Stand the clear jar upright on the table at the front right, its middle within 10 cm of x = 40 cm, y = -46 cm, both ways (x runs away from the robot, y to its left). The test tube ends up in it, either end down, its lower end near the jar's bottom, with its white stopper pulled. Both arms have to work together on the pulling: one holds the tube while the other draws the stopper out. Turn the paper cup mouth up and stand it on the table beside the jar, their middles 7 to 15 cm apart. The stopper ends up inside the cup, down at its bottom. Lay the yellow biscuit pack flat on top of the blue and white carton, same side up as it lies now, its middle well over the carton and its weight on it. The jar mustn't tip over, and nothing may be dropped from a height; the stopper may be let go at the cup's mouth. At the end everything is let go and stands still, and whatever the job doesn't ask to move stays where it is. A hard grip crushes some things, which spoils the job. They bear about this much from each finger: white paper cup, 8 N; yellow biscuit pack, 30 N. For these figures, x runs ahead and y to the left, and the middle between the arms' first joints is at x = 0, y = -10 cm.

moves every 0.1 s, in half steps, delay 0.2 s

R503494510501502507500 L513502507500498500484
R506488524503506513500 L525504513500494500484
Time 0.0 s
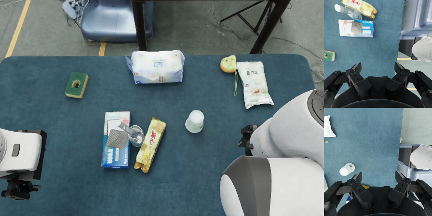C567 R552642272500600497502497400085e554555156 L424639269500600500505501400083e429556151

R513474553503512530500 L562508531500488500488
R520462581506518546500 L595514548500480500500
R527452610508522559500 L623520564499476498500
R534448628509524567500 L639524575497472500500
R533450634507524565500 L642526579496470498500
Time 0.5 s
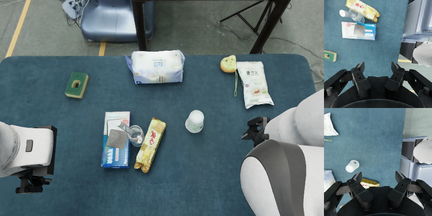C567 R554636279481598502493501400085e556553161 L433639273499600502512502401069e430555154

R530454631508522562500 L645528583496470498500
R520466608504516548500 L645528583495470496500
R512476581501510537500 L646528584495468496500
R502486549497504522500 L646528584495468496500
R495492526497500512500 L647528586496468495500
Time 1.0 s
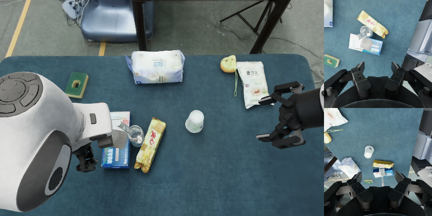C567 R560628300449585514477502403085e561549176 L458642285498600502528503404069e433550170

R491494512498496507500 L646532584496468495500
R491496505499496506500 L645536585495470496500
R491496502499496506500 L638550583496470498500
R493498501499496506500 L635562583497472500500
R496500501 L631580581497472500500
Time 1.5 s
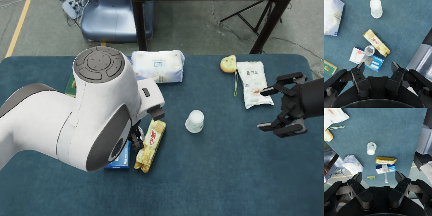C567 R560627303446583514476501403085e561548181 L484646297500600502545502411069e437549192

L628590578496474498500
L627598576496474498500
L627600576496474498500
L628600578497472500500
L630600579499472498500
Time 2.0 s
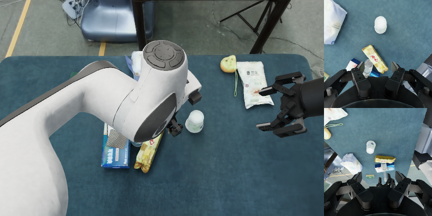C567 R560627303444582513477500403085e561548182 L507661309500600500560501420069e442556219

L624596578499474498500
L620594577500476500500
L594578566500480500500
L573562555501484502500
L543538540501488502500
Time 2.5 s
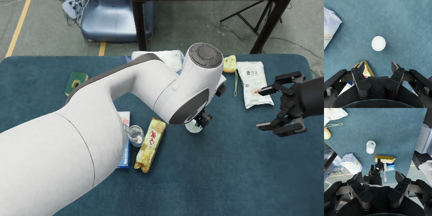C567 R560627303444582513477500403085e561548183 L527676319501600499570499428069e449567236

L523520530501492502500
L509508521501494504500
L502502516501496504500
L500502510
L501506507
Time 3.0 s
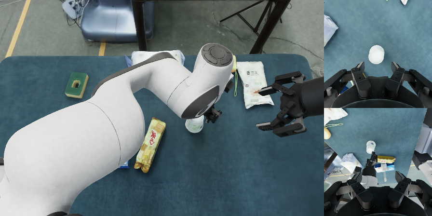C567 R560627303444582513477500403085e561548183 L531679322502600499572498431069e453573242

L501508504
L502508503
L501506502
hold
hold
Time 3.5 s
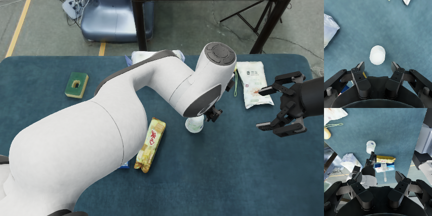C567 R560627303444582513477500403085e561548182 L532680323500600500573500431069e454574243

L497496500
L499496498
L499496498
L499498498
L498498497
L498498497
L498498497
L499512498
L500524500
L500550503
L501572504
L504584505
L508586504
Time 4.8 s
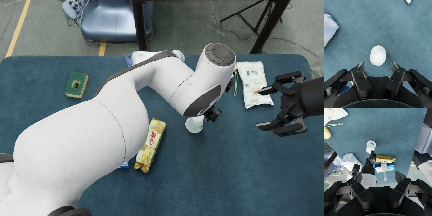C567 R560627303444582513477500403085e561548182 L531685323498600499573500431069e455577244

L509572505502500496490
L509554505505500496490
L508540507505498496494
L508532507505498496500
L506530505
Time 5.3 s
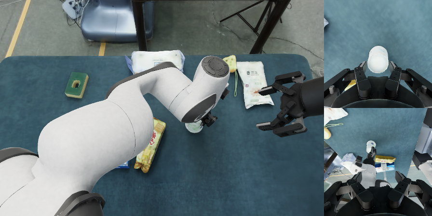C567 R560627303444582513477500403085e561548182 L531696323498600498573500431059e456581247

L506530505
L506532505
L506534505
L506532505
L506528505
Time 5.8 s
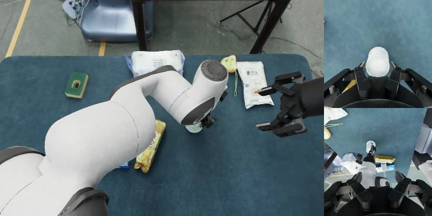C567 R560627303444582513477500403085e561548182 L531700323498600498573500431059e457583248

L506520505
L506520505
L506520505
L506518505
L506518505
L505518504
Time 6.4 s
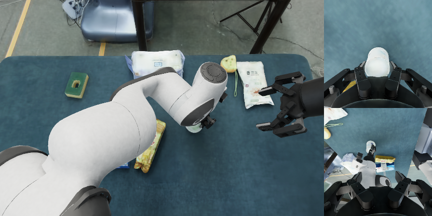C567 R560627303444582513477500403085e561548182 L531701323499600499573500431059e457583249

L503516500
L503514500
L503514500
L503514500
L503512500
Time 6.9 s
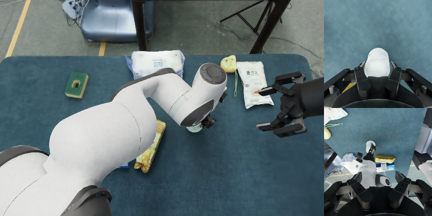C567 R560627303444582513477500403085e561548182 L531701324500600500573501432059e457582248

L503512500
L503512500
L502512499
L502512499
L502512499
L502512499
L502512499
L502506499
L502500499
L502476499
L502454499
L502414499
L503376498498500497500
L506356488492496486500
L506350475482494476500
L507370464473492458500
L504392456466490446500
L504412449461490437500
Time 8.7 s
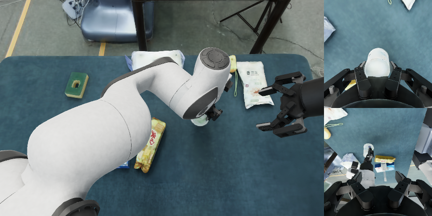C567 R560627303444582513477500403085e561548182 L535682325510599498576491436059e453577245

L507422447460488432500
L516424445463488430500
L520422444465486429500
L524418443466486427500
L524416443466486427500
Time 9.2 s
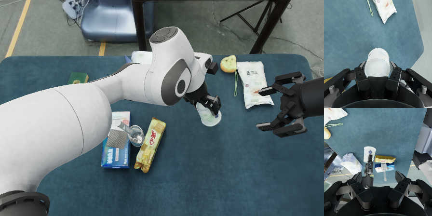C567 R560627303444582513477500403085e561548182 L538669320551583478570445453059e439573245

L526416445469486428500
L528416448468486426500
L530416451468484426500
L532416453468484423500
L530416454468486423500
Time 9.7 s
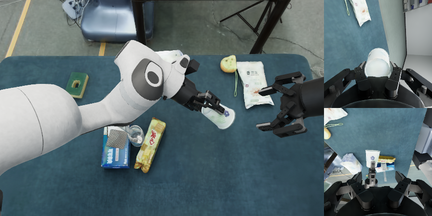C567 R560627303444582513477500403085e561548182 L542657313583549473544413478059e426573246

L527414456471486424500
L521422466478490436500
L515430473484492447500
L509442483493496462500
L506448488499498473500
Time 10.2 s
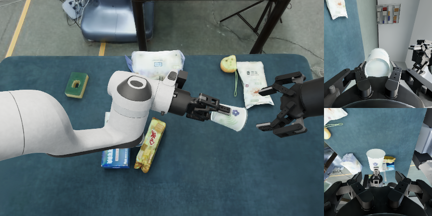C567 R560627303444582513477500403085e561548182 L546649307596512477512401499059e417577250

L504454489502500480500
L503456490504500482500
L501458489505500484500
L500458490505500484500
L498468491505502486500
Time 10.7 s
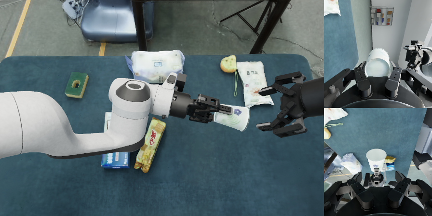C567 R560627303444582513477500403085e561548182 L547646307597504478504400502059e414580252

L497480492504502492500
L499492496
hold
hold
hold
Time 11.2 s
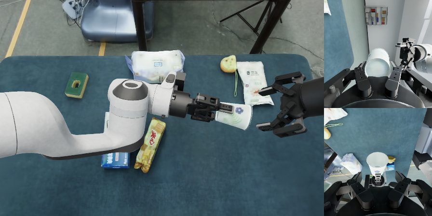C567 R560627303444582513477500403085e561548182 L547642306597500477500400500059e412580251

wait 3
R488510504
R478520507
R455540514
R438556521
R432566523
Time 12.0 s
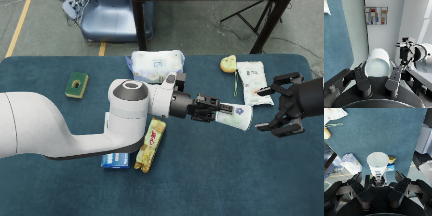C567 R558629303445583513478500403085e561548183 L547642306597500477500400500059e412580251

R433570524
R444566523
R453560521
R466544519501502504480
R477528516502500506480
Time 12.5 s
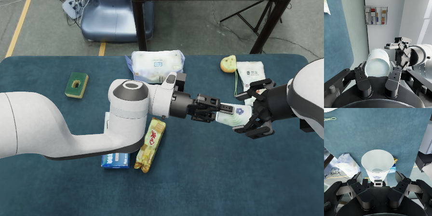C567 R547641305446583512477500403084e560548186 L547642305597500477500400500059e413580251

R485514514502500506483
R493506513504500505492
R491504512504498505500 L498502504
R493504511504498505500 L498502504
R495504509504498505500 L498502504
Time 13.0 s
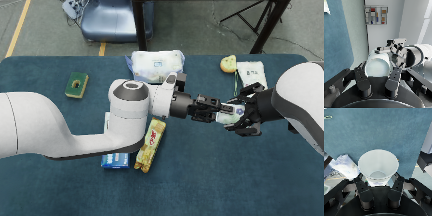C567 R546643306446583512476499403065e560548188 L547642305597500477500400500059e413580251

R499504508
R511504504
R518502501
R527500499
R535500496
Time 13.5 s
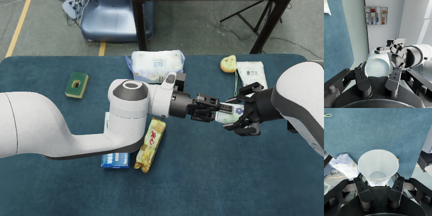C567 R545644306445582513477500403065e560548189 L547642306597500477500400500059e413580251

R541500494
R545500490
R555502486497498500500 L491498502
R565504480498496497500 L481498505
R576520474494496482500 L453496511
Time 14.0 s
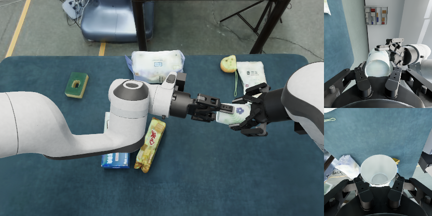C567 R550644306444582515476501403065e560548188 L548642306597500477500400499059e412580251

R577532468492496471500 L430492514504500499500
R563550464487494454500 L408488508520504500526
R552564462486496443500 L393488499536508500526
R542572463485498435500 L383492487558512500522
R539574462486498433500 L380496476571514500514
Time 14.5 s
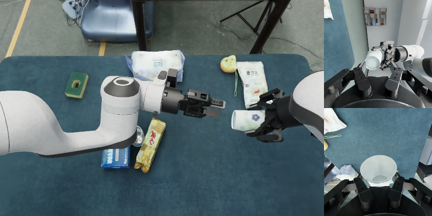C567 R564652301465593509479501402065e559548188 L536641311597500477498400490075e408578248

R542574460487500431500 L381498468580516502506
R548574460489500430500 L382500465584516501500
R552574462489500430500 L383500464585516502500
R553576464489502430500 L385502463587516501500
R553578467489502430500 L385502463587518501500
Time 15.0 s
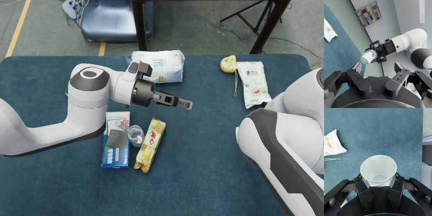C567 R570664295504600501483502402065e555547190 L517640311596509473493414450084e402573241

R552578470489502430500 L388502463585518502500
R552578472489500430500 L385508465582516502500
R552578475489500430500 L381512468580516502500
R553576474486502430500 L371522474571514503500
R556572474488504429500 L362530478565514503500
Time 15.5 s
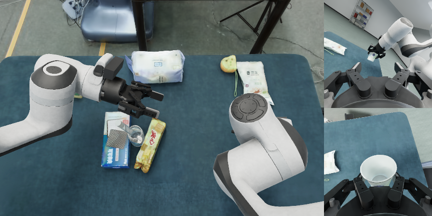C567 R577678288547588495486502401065e552548200 L496639311594521473487451414084e398566231

R553572484489504433500 L357536485558514503500
R549574495492502438500 L352540488554512501500
R538578506494502454500 L361552491548512500500
R528582516497502467500 L374558494544512499500
R522572521500502477500 L408582493533510500500
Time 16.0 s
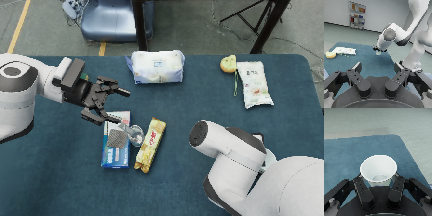C567 R584694280576564489487498401065e552554222 L467646312592532479482487402084e393565225

R521558524502502483500 L439602494523510497500
R520538525505502486500 L471626492514508495500
R521520524503502488500 L489646496508506494500
R521506524504502489500 L499650498505504494500
R522496521504502489500 L500648500504504495500
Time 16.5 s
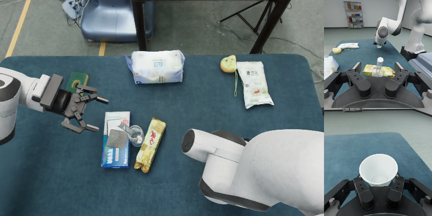C567 R584705280578561488486497401065e552560235 L455663311591536479479498402084e387570227

R523490520504500489500 L500616503504502495500
R523490517504500489500 L498586507
R523490517504500489500 L496548508
R522490516504500489500 L495522509507502499500
R518492514503502490500 L495506506506502501500
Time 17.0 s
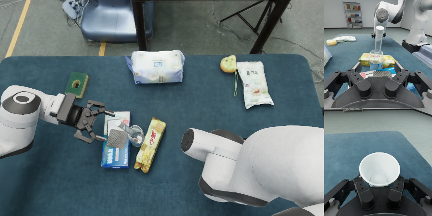C567 R585705281579560488486498401065e552561237 L455685310592533479478497402084e381582236

R510496510502502493500 L495500504507502502500
R504500505 L497500502505502504500
hold
hold
hold
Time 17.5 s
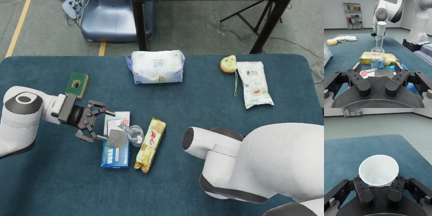C567 R587705283581557488485500401065e552562238 L455685311592534479478499403084e380584237

hold
hold
hold
L499498496
L499498496
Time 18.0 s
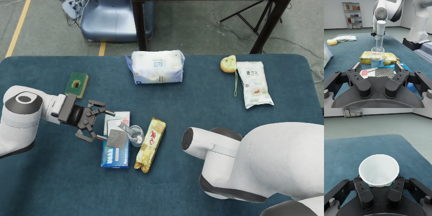C567 R586705283581557488485500401065e552562239 L455686311592534479477500403084e380584237

L499498496
L502500496
L502500496
L502500496
L502500496
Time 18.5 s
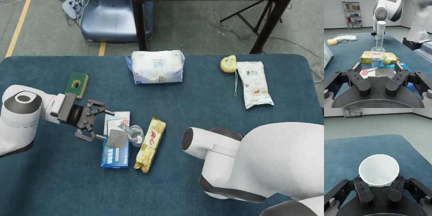C567 R586705283581557488485500401065e552562239 L455685312591535479477500403084e381583237

hold
hold
hold
hold
hold
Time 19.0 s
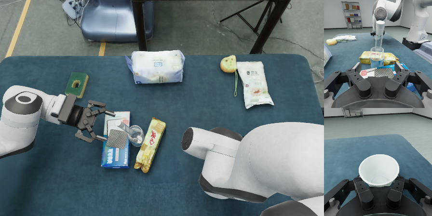C567 R586705283581557488485500401065e552562239 L455685311591535478477500403084e381583237

R500498500500500500520 L514504499
R500498500500500500520 L529510495
R500496500500500500517 L554518491
R497496500500500500509 L575524490
R486488501 L583526489
R471480502 L584526491
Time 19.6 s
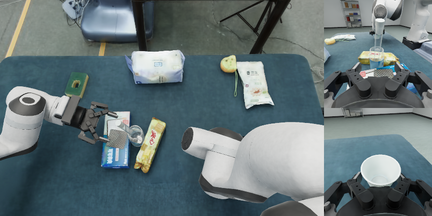C567 R586704283581557488485501401085e552562238 L461688309590537478476499403084e383583238

R450462504500500503500 L578526493499498493500
R432448504 L574526494499496493500
R432422504499502516500 L559522497501496492500
R438400502502502526500 L548518500501496492500
R454374503507506542461 L532510505501496492500
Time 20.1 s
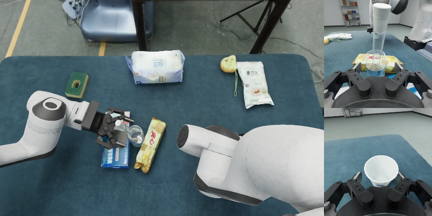C567 R578698285579560488484501401085e551557229 L474692306590537477475499403084e386584241

R466358501511508557461 L520506510499494493500
R464352513515508565464 L513502513499494493460
R462352522519506567474 L510500513499494493460
R451360535520504565483 L510500510499496493460
R443370544519504564492 L510500510499496493463
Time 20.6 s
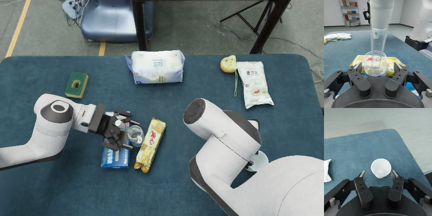C567 R572675289558580487477501403054e550549208 L476693305590537477476499403072e386585242

R438376553516504563500 L509502508499496493472
R434378561516504563500 L506502508499498496481
R435382563514504560500 L505494506499498496481
R437384559511506557500 L502488506500500497481
R447408546507504545500 L501472504
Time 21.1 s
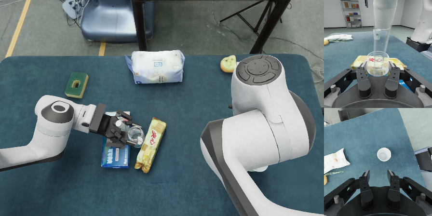C567 R562650298522597497471504404046e550547188 L477693306591535479477500403053e386585243

R457432536503502536500 L499456506
R469464522500498523500 L498436504
R477486513498498514500 L496422501
R483498508496496508500 L492406496
R485502504495496506500 L490394487
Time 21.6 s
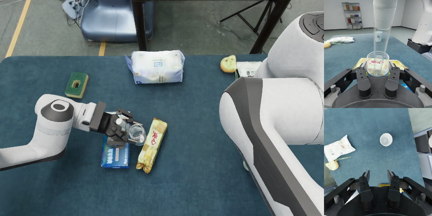C567 R557637304503600502467503405046e552547185 L478689308592533480478502402053e386584241

R486502505495498506500 L489404483494502505490
R489502506495498506500 L487418477493502508490
R492502509496498505500 L489446473493504508490
R496504508 L491466472492504506490
R498504507 L492480473491504505490
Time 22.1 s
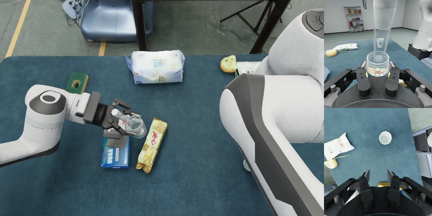C567 R555637303501600501468501405046e552547186 L478675310593533481479504402053e387577237

R498504504 L493484478491502505490
L494486479491502505490
L492484481491502505490
L493486485492502503490
R500498497 L494488489
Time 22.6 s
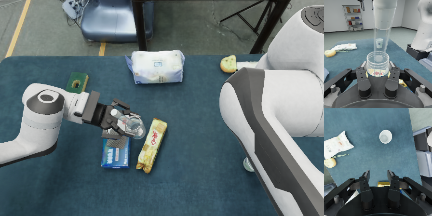C567 R555638305500600500469500405046e552547188 L478674308592533480478502403053e389575235

R500498497 L498494494
R500498497
R500498497
R500498497
R500498497
